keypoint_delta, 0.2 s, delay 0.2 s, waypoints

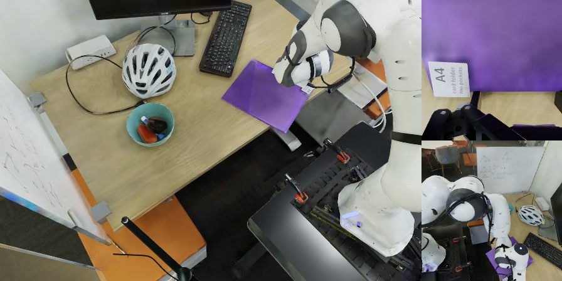R 354 985 804, 15 97 20, -83 1 56, 88. Camera 987, 1 89 46, 100 -1 0

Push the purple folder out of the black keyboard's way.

R473498445497501499502498505
